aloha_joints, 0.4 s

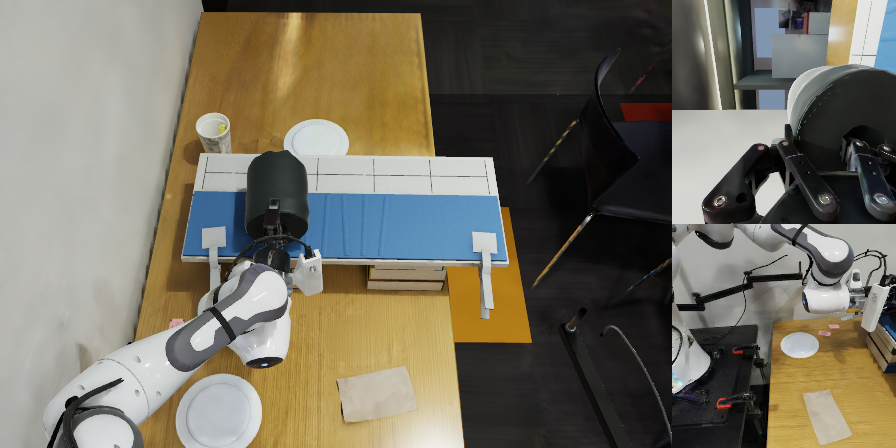R joints 77 74 -65 -115 -149 138 134, 738 103 294, 100 -2 0, 0 0 -100, 47. Camera -24 -15 1369, 56 -1 -83, -1 -100 0
[1.347, 1.298, -1.136, -2.014, -2.594, 2.406, 2.337, 0.53]

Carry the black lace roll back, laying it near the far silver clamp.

[1.317, 1.322, -1.108, -1.983, -2.567, 2.393, 2.323, 0.09]
